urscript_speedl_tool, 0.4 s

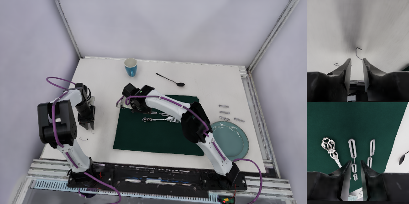R -11 866 516, 0 93 37, 15 -37 92, 19. L -325 901 428, 0 100 -2, 99 0 11, 24. Camera 930, 1 84 55, 100 -1 0

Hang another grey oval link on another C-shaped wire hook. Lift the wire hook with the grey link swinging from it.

speedl(in_tool([-0.039, 0.022, -0.044, 0.08, 0.09, 0.69]), a=5) # right
rq_move(181) # right
speedl(in_tool([0.000, 0.000, 0.000, 0.00, 0.00, 0.00]), a=5) # left
rq_move(183) # left
